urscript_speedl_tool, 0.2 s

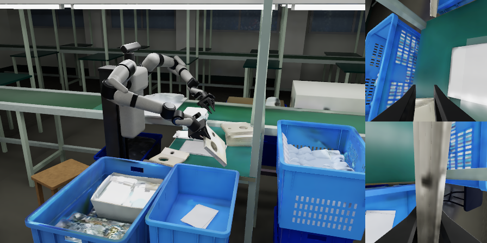R 123 618 1450, 65 73 21, 76 -62 -22, 16. L 173 587 1790, 39 52 -76, -74 67 7, 21. Camera 812, 0 34 94, 100 0 0

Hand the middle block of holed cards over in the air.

speedl(in_tool([-0.049, -0.002, -0.024, 0.05, -0.19, 0.11]), a=5) # right
rq_move(255) # right
speedl(in_tool([-0.036, -0.014, -0.007, 0.00, -0.17, -0.03]), a=5) # left
rq_move(198) # left
